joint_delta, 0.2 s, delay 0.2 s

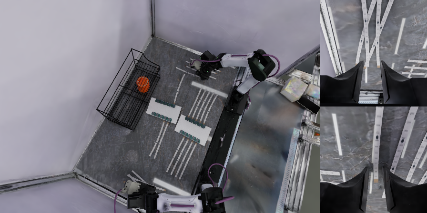R joints -17 90 43 -26 -8 -23, 265 -377 16, 33 4 -94, 11 -99 -1, 26. L joints 28 97 71 -49 8 23, 298 453 98, 29 0 -96, 7 -100 2, 32. Camera 305 291 1142, 12 -28 -95, -91 -42 1

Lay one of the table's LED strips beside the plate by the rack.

R501504497505501500501 L462611549401422450489
